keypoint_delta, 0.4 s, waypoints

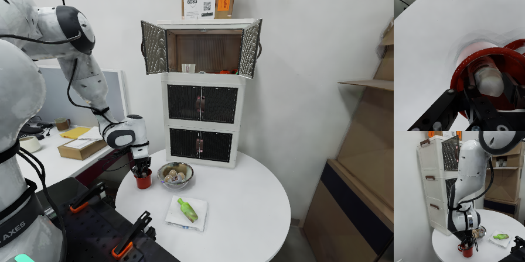R -272 566 684, 0 100 0, 36 0 93, 38. Camera 625, 1 39 92, 100 -2 0

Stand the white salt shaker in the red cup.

R500498501513501536485501465
